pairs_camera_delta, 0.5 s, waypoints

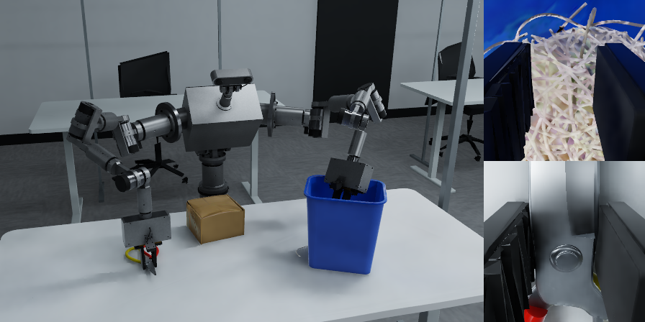R -293 321 1609, 0 94 34, -92 13 -37, 25. L 295 158 1587, -31 95 -7, -60 -14 79, 25. Base. Camera 870, 0 -94 -34

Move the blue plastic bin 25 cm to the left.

R: position x=+11 y=-94 z=-14 rotation rx=+0.5 ry=-0.1 rz=+1.0 grip=-25 | L: position x=+10 y=-71 z=-3 rotation rx=+1.0 ry=+5.9 rz=-2.4 grip=-1 | base forward=+0 left=+0 turn_left=+0.0
